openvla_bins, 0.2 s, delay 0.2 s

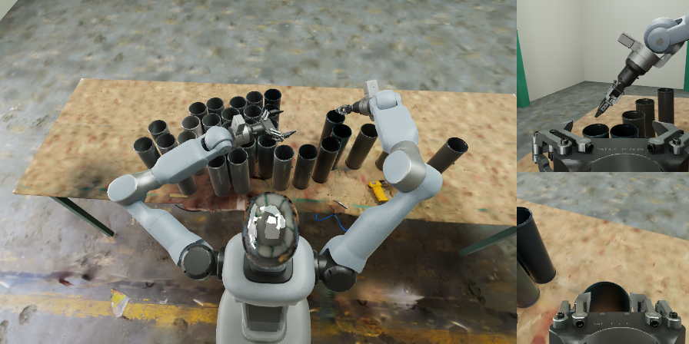R 377 -283 1223, -22 -16 96, 95 -27 17, 52. L 123 -199 1058, 89 -30 33, 42 82 -39, 103. Camera 1224, -1 -53 -85

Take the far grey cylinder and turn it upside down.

129 134 128 127 129 128 255 128 128 128 128 128 128 255
